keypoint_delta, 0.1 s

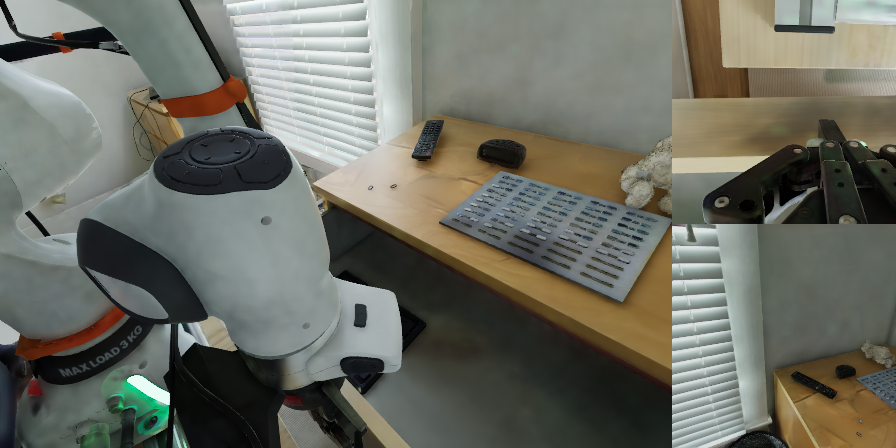R -75 410 163, -1 100 1, -63 -1 77, 0. Camera 407, -10 60 79, 99 16 0

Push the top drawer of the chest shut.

R511526500505499495499500502
